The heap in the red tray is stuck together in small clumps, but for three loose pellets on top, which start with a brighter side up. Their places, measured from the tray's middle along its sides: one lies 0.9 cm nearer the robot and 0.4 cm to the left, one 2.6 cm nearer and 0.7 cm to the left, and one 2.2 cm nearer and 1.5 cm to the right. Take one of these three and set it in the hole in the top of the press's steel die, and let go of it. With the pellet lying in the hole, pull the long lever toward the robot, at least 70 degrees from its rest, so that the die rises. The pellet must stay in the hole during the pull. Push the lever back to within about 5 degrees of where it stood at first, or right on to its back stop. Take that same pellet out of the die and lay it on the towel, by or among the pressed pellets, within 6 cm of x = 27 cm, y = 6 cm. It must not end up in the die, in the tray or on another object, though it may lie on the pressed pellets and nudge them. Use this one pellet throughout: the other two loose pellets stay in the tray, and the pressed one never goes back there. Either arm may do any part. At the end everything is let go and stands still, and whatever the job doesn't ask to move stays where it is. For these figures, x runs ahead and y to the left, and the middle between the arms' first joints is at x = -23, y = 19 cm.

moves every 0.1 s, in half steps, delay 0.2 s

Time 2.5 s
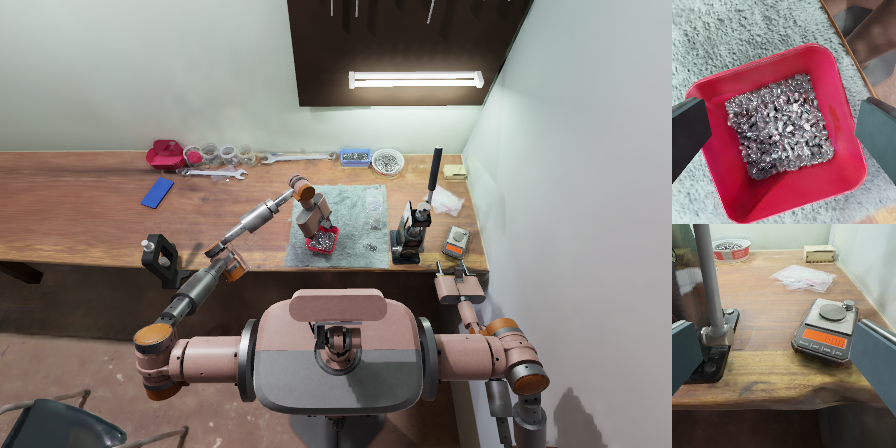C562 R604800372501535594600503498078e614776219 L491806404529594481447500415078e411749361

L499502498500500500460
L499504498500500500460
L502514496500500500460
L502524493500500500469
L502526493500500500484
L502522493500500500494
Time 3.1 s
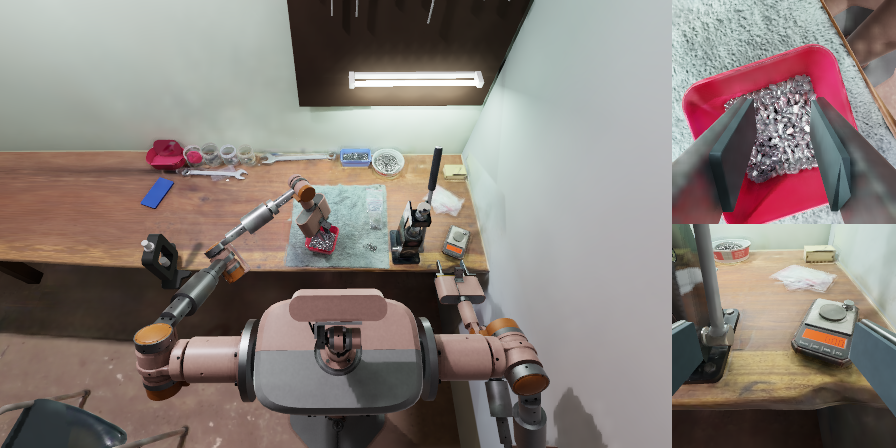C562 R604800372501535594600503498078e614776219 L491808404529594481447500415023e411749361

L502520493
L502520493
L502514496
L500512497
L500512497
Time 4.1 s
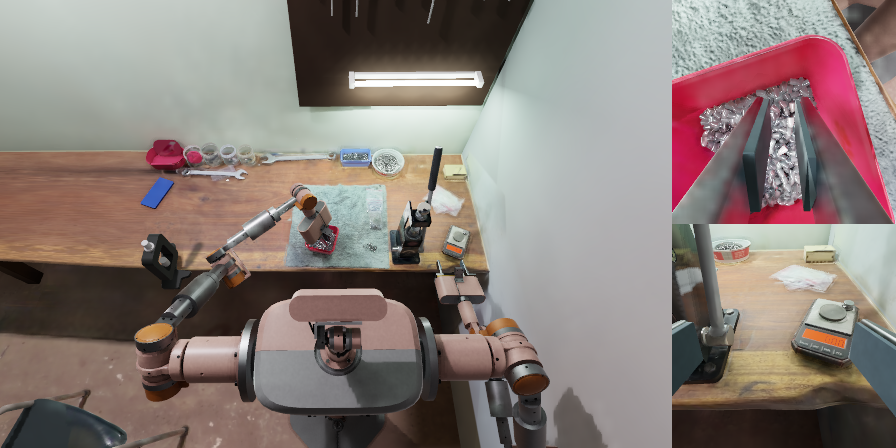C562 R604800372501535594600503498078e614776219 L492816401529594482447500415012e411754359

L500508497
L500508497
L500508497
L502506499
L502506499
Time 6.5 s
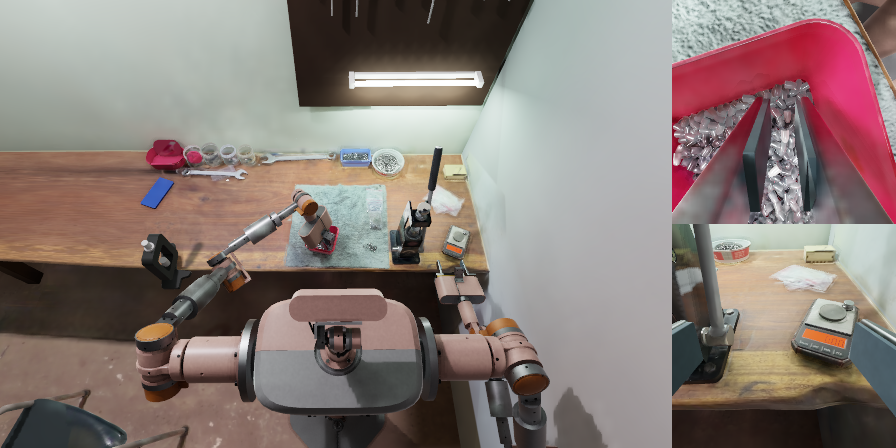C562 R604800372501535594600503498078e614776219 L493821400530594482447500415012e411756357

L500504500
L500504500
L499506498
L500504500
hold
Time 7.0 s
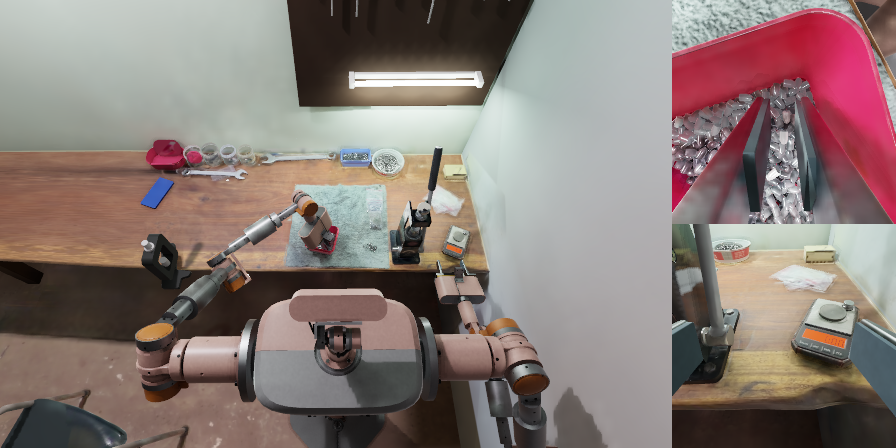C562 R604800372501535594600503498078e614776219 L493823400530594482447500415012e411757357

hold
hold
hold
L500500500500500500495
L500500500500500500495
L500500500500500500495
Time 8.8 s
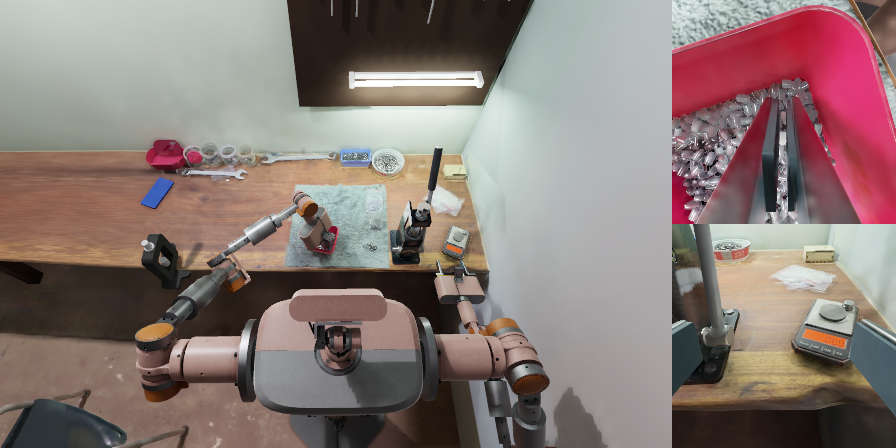C562 R603800372501535594600503498078e613777220 L493822399531593481448500415003e410757356

R471494507503500500500 L503474500498494489500
R471492507506500500500 L504472499497492484500
R471490507 L503470500496492483500
R477492504503500500500 L503476500495494486500
R477492504504500499500 L506476500495492486500
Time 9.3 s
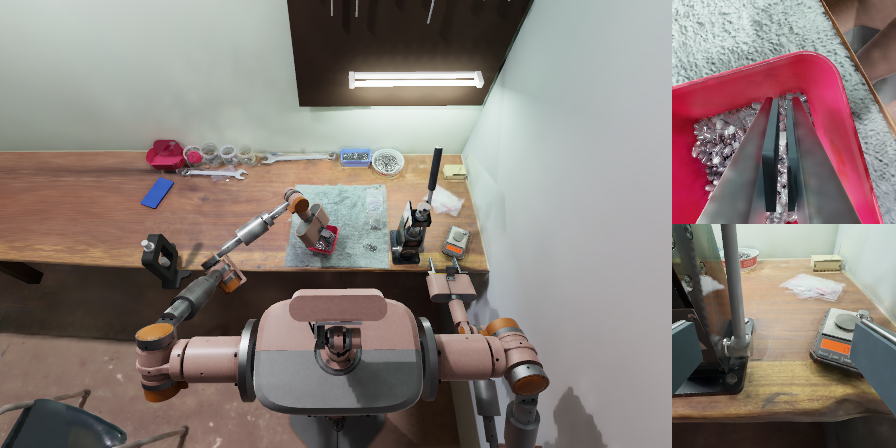C562 R597798373501532595600502498078e606779220 L493816399539590481451503413003e406759356

R476490505506500500500 L508472501496492483500
R473488505506500500500 L507470499496492480500e467508492
R481492503e470500499 L504480499497494484500e472504495
R484492503506500500500 L503482500497494487500
R483488504507500502500 L510476499495492486500
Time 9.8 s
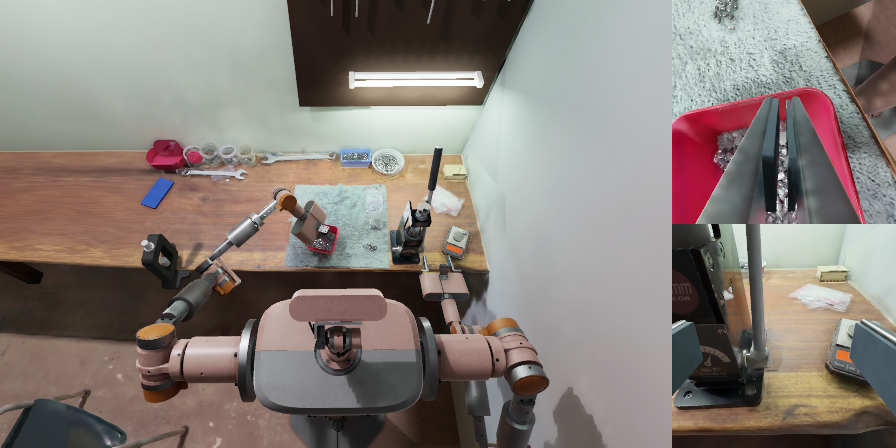C562 R590795375501528596600501498078e599780221 L495809399555581481458507409003e400762353

R480488504506500500500 L511472501496490483500
R484490503506500500500 L507478499497494484500
R486490502506500500500 L507478499495494486500
R484488503507500499500 L513476499494492484500
R483484504507500499500 L514474498496492483500
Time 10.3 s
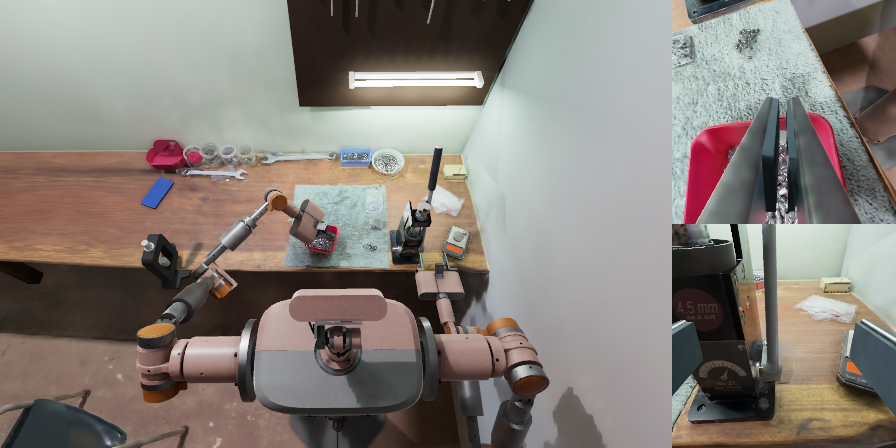C562 R586792376501523597600502498078e594780220 L497804399565574482465508407003e396764351

R487488503506500500500 L511478498498494486500
R489486502506500500500 L513478499498494486500
R489484502507500499500 L516476500496492483500
R489484502510500499500 L516474500494492481500e490514485
R491488502508500501500 L513478499495492486500e489510488
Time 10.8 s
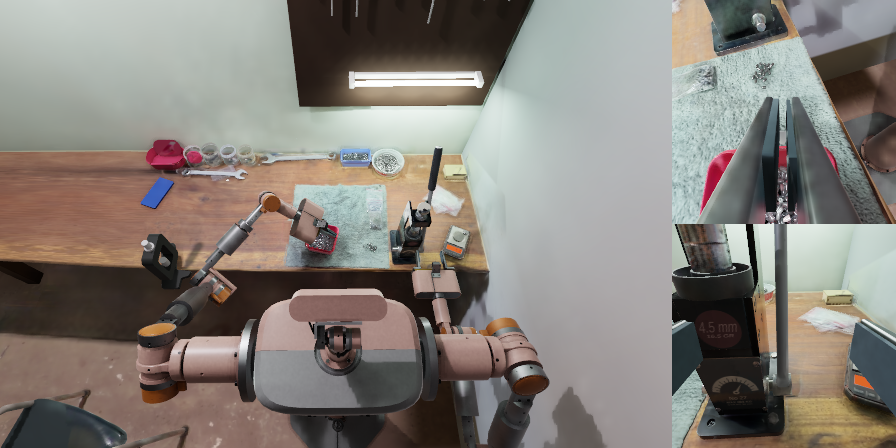C562 R583788377502517599600502498078e591779220 L501797399577562484472510404003e395769347

R493486501507500499500 L513480499497492487500
R493482501507498499500 L517478498497494484500
R491482502510498499500 L519478497496494483500
R491484502510500499500 L517478498495492486500
R493484501508500501500 L519480497495492486500
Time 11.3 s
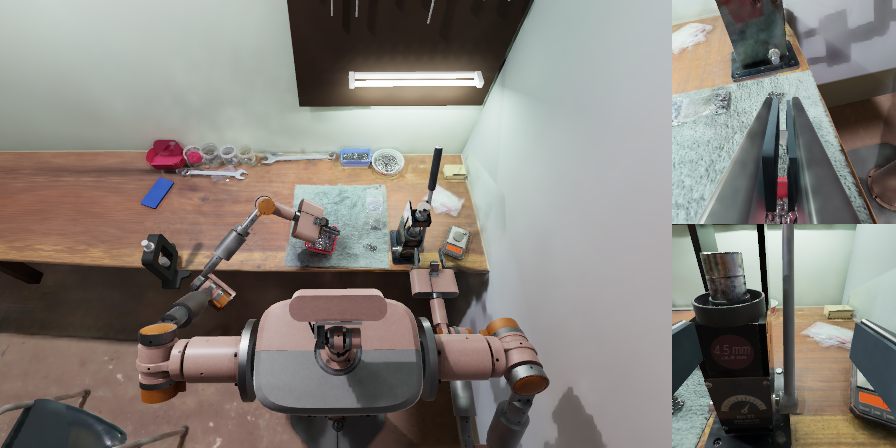C562 R581784377502510599600501498078e590779220 L504792399585551487480510403003e393772343

R496482501508500501500 L520478499497494484500
R496480501510500499500 L521478497496494483500
R496482501510500499500 L520478499496492483500
R497482500510500499500 L520480499495492486500
R497480500510500499500 L521480497495494486500e502510487
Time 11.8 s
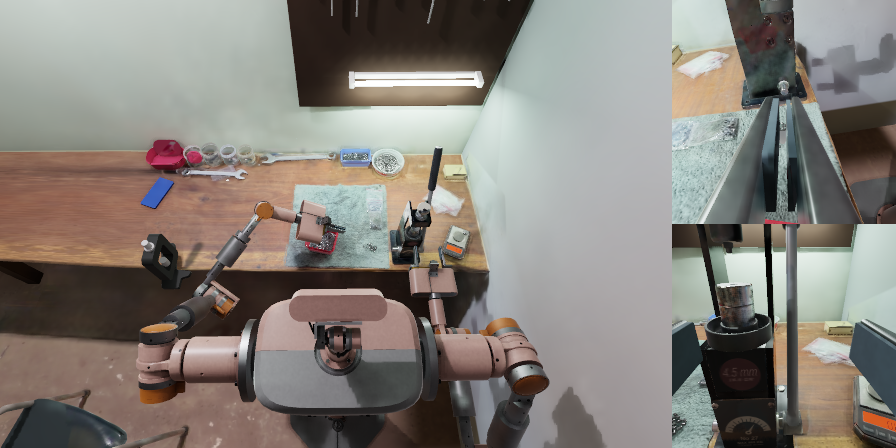C562 R580779377502500600600501498078e590779220 L509786399593537492488508401003e396777338

R497478500510500499500 L524480497497494484500e502510487
R498478501510500499500 L523480499497492484500
R500488500507500499500 L514488498496496490500
L505496496
hold
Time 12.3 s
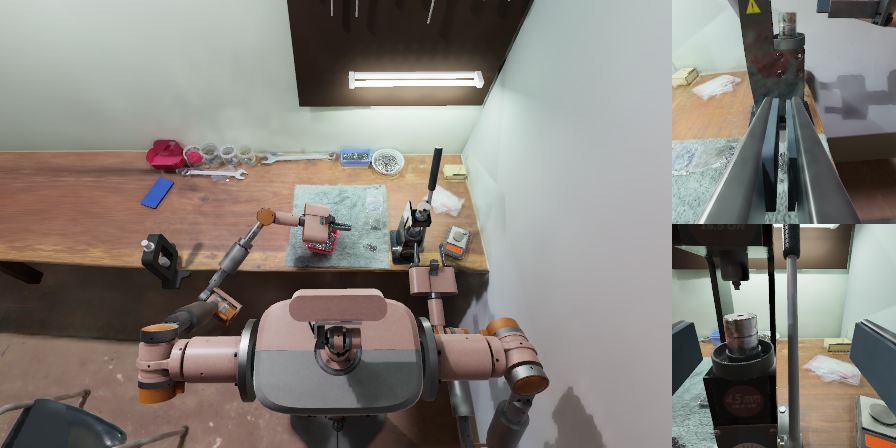C562 R579774377502492600600501498078e590780221 L515781398597524497495506400003e398780334

hold
hold
L514492498500500497500e504498505
L552476492501502489500e515492514
L596458485499502480500e531484526
L628448479495500476500e543476534
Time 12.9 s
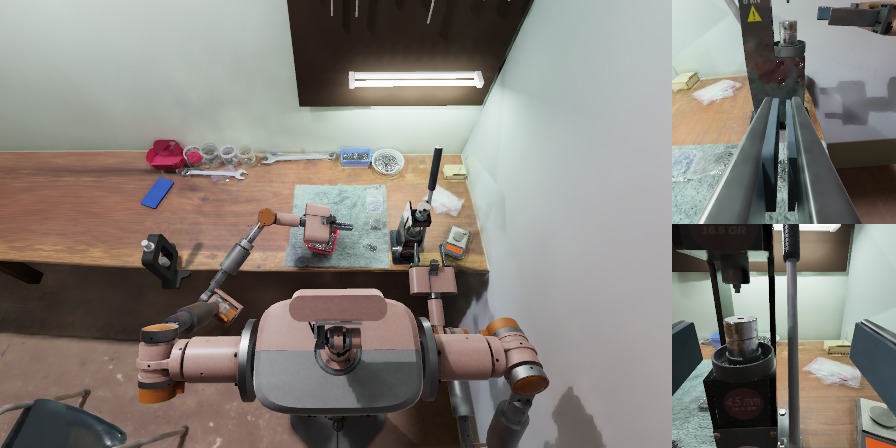C562 R579774377502491600600501498078e590780221 L517779398598521497495506400003e399780334

L641452476493498474500e551468540
L639466480493494480500e555464539
L624486487491490487500e554462538
L604500492492488494500e549464532
L577512497494488500500e539472524
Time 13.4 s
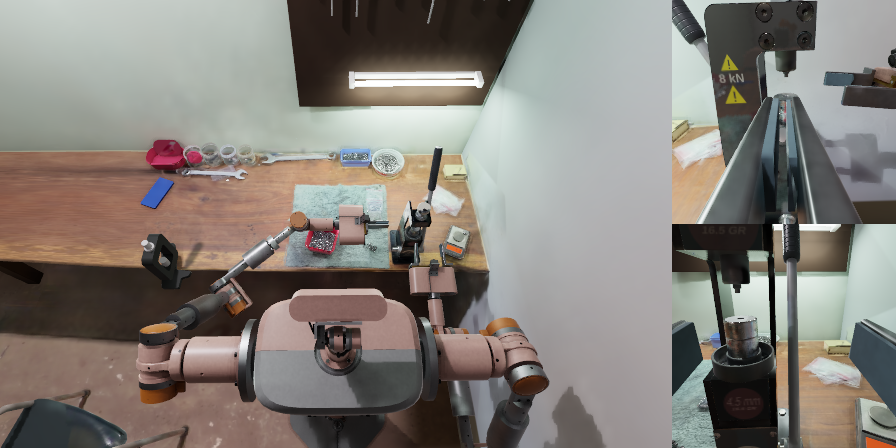C562 R579774377502491600600501498078e590780221 L546769395600502499499503400003e409774342

L545512500498492501500e525482513
L517506498e510492505
L504500499
hold
hold
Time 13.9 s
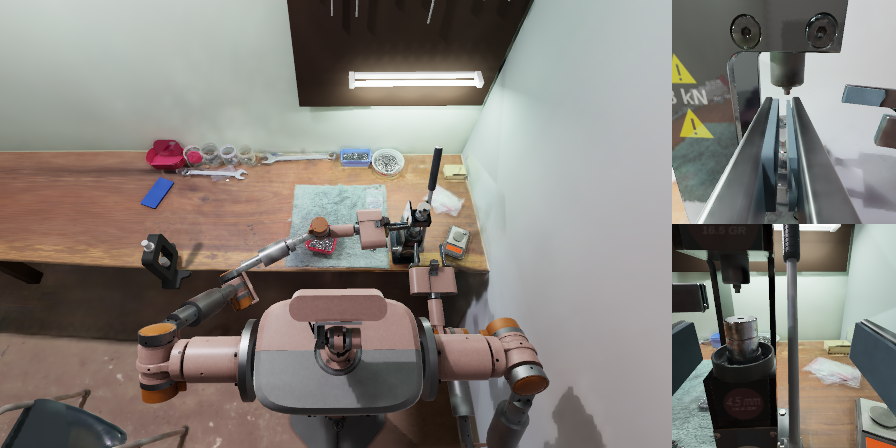C562 R579774377502491600600501498078e590780221 L563770394600499507507500400003e418768347

hold
L507502499
L514502498
L516502497
L516502497
L513500499
L511500501
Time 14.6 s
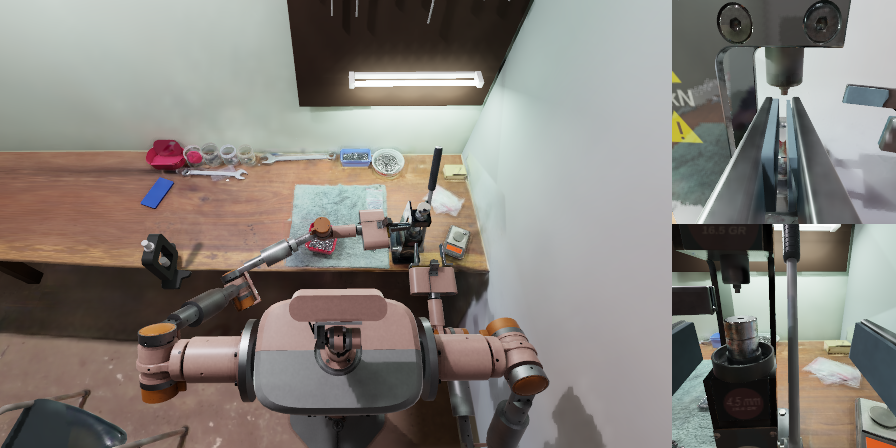C562 R579774377502491600600501498078e590780221 L565770393600500507507500400003e419768347

L510500502
L510500499
L508500501e515506490
L508500501e515506490
L508500501
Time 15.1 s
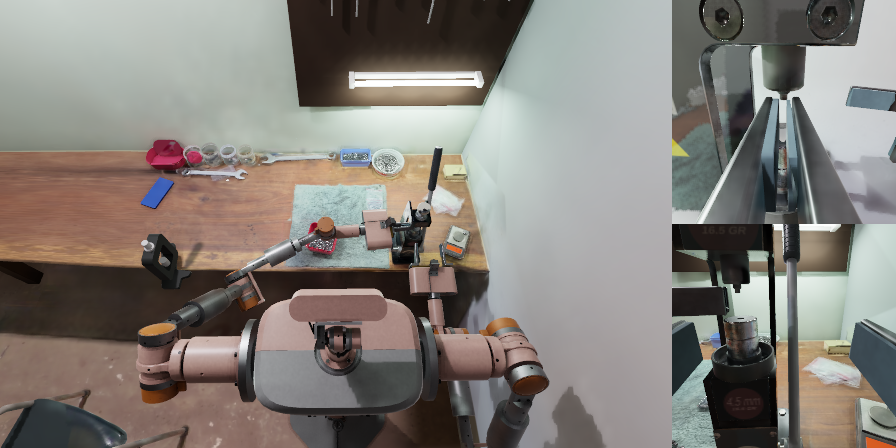C562 R579774377502491600600501498078e590780221 L568770393600500507507500400003e422768346

L507500499
L506500500
L506500500
L504500502
L506500500
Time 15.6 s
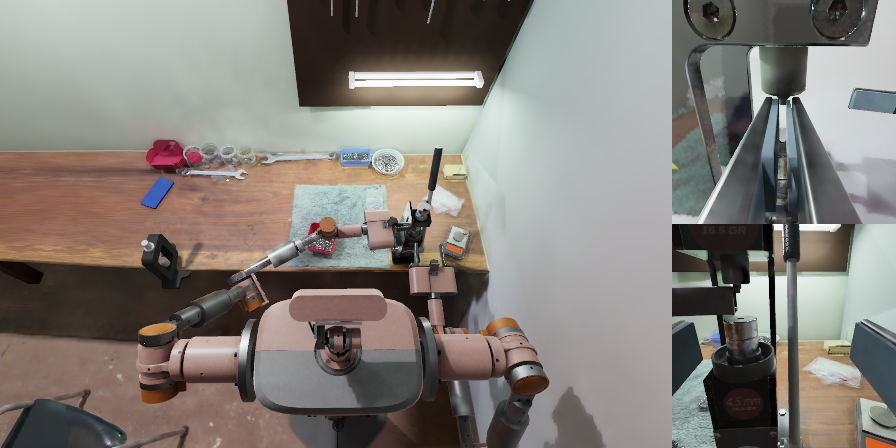C562 R579774377502491600600501498078e590780221 L570770394600500507507500400003e425768345

L506500500
hold
L501502502
L500504500
L500506500
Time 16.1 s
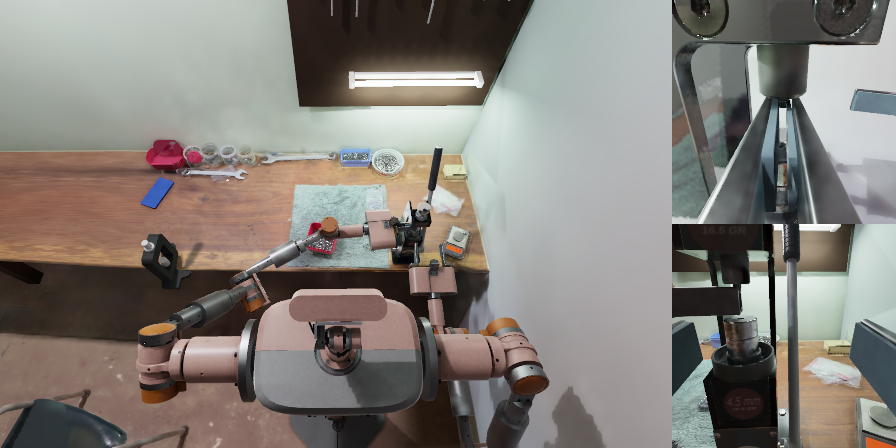C562 R579774377502491600600501498078e590780221 L571770394600500507507500400003e426768345

L502506499
L503504500
L502504499
L500502500
hold
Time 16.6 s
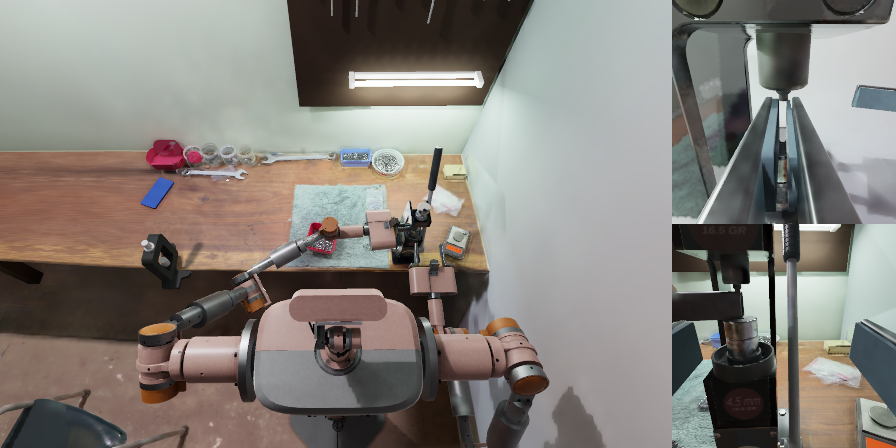C562 R579774377502491600600501498078e590780221 L571771394600500507507500400003e427768344

hold
hold
L500500500500500500514
L500500500500500500509
hold
hold
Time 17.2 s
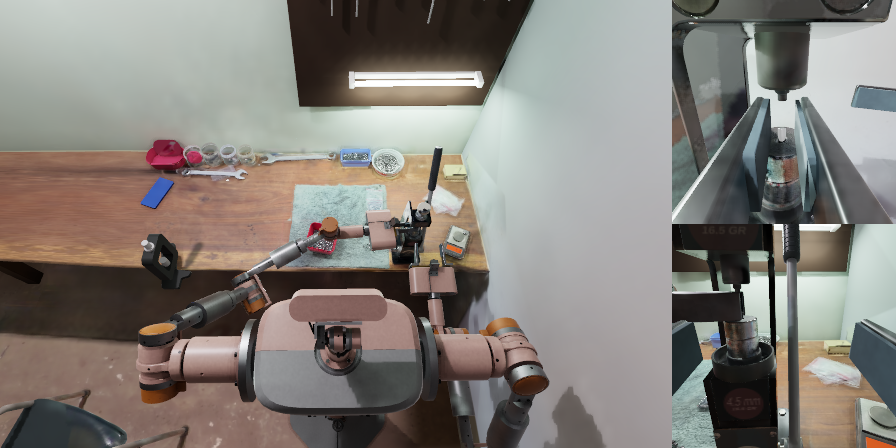C562 R579774377502491600600501498078e590780221 L571771394600499507507500400013e427768344

hold
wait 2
L492498499
L486498499
L484498500
L486498499
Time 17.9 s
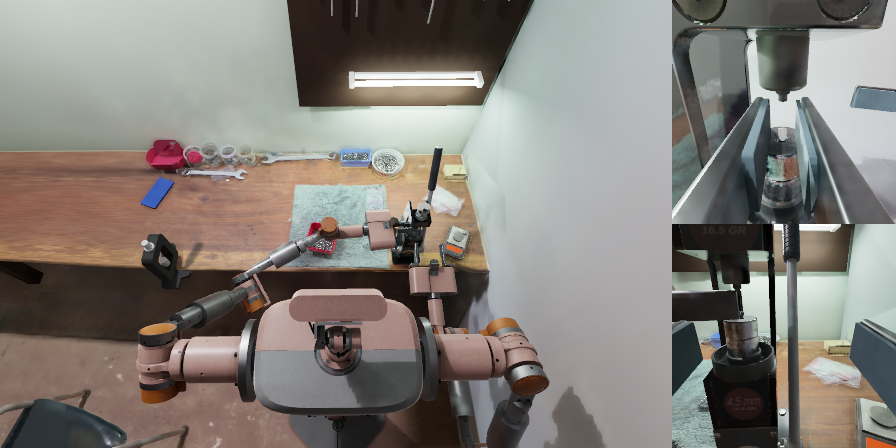C562 R579774377502491600600501498078e590780221 L570771394600499507507500400013e426768344

L486498499
L489496499
L486488499
L482482497
L480480499
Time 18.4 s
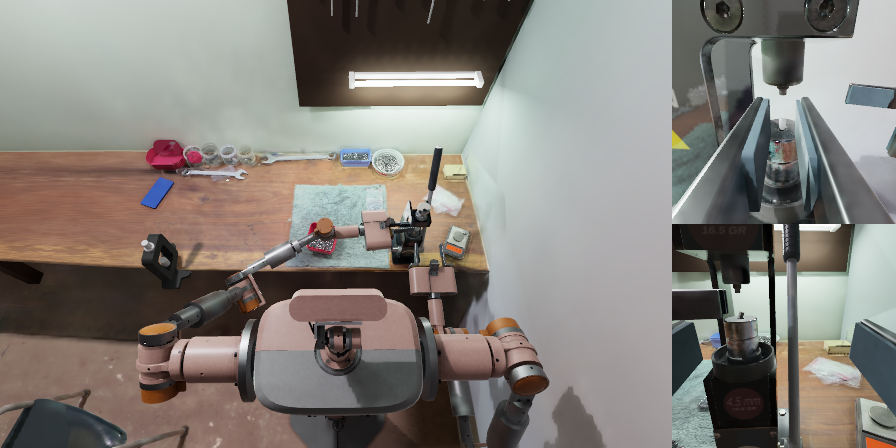C562 R579774377502491600600501498078e590780221 L567771393600499507507500400013e422769345

L484486500
L492492499
hold
Le503506495
Le505506493
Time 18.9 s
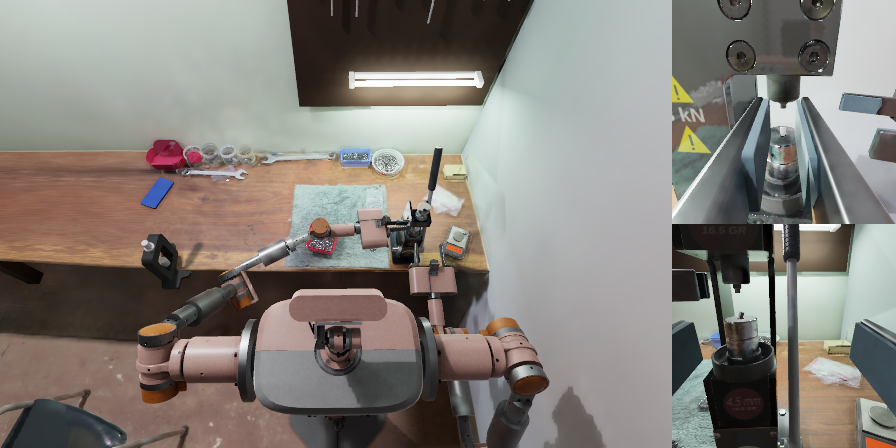C562 R579774377502491600600501498078e590780221 L564767393600499507507500400013e417768347

hold
hold
hold
R501484502507500499470
R504466502516500500470
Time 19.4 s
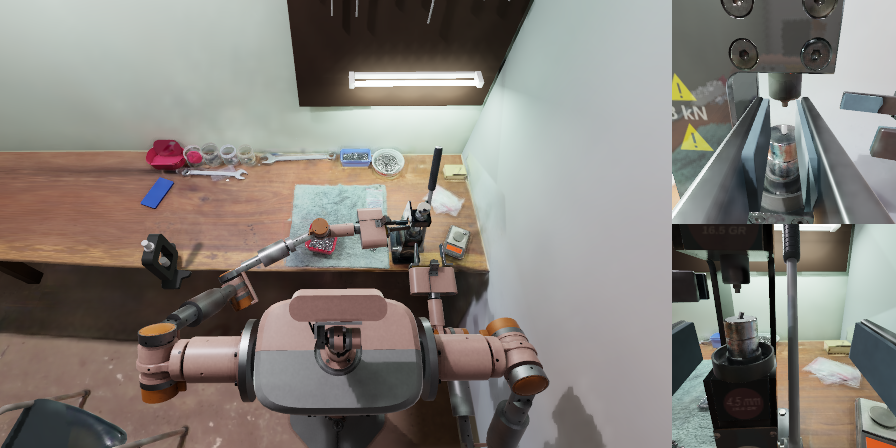C562 R579774377502491600600501498078e591780221 L563768393600500507507500400013e417768347

R508436503526500499488
R511412506534500499500
R513398512531500499500
R512392516526500499500
R508388527514498501500
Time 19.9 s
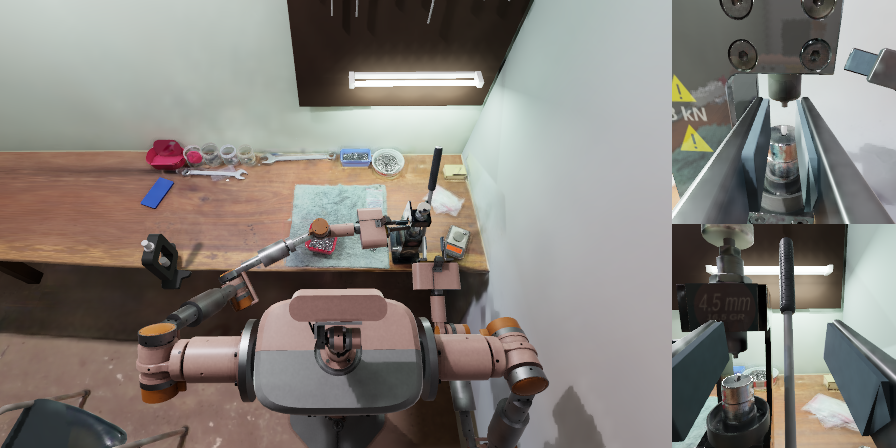C562 R581759378502472596600501498050e593783225 L563767393600500507507500400013e417768347

R507390536
R507394547
R506402559499500498500
R506418577494500500500
R505430588494500500500
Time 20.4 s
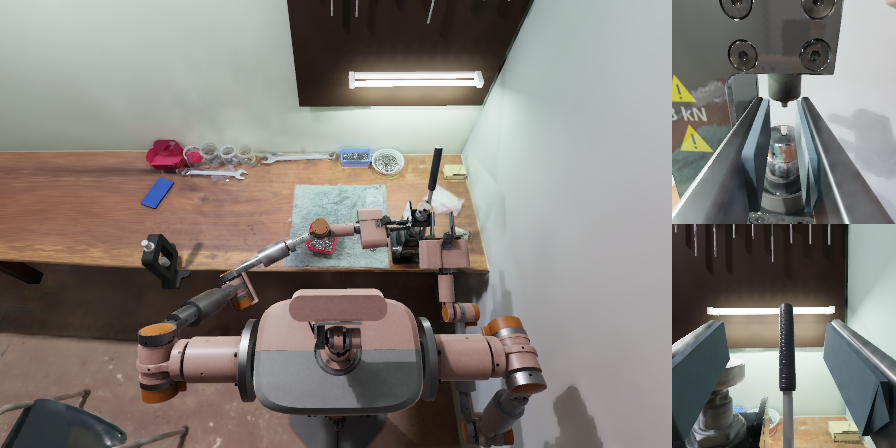C562 R582735386500464593600501500050e595790239 L563767393600500507507500400013e417768347

R505460585493500501500
R506486577490500501500e479508603
R505500573487498501500e478502591
R504498544491498502500
R504500547489500502500
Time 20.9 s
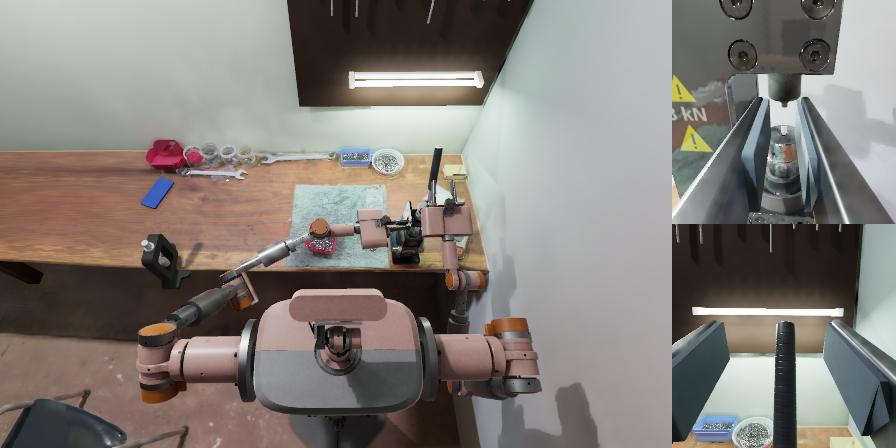C562 R584724408500473596600499500050e591797273 L563767393600500507507500400013e417768347

R504506563484500500500
R505504573482500500500e498488595
R503500546489500499500
R501500544492500499500
R502506551489500499500
